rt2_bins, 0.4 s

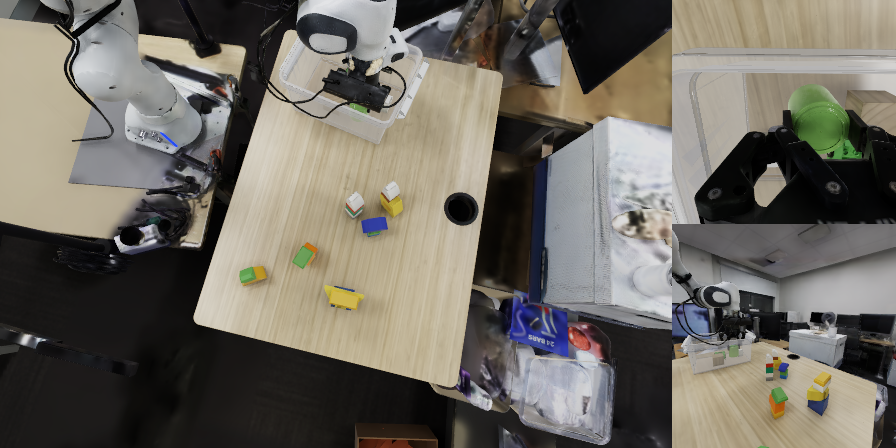R 533 48 91, 0 -1 -100, -96 29 0, 53. Camera 531 -458 876, -3 22 -98, 99 12 0

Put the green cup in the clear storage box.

0 128 128 115 128 128 128 219
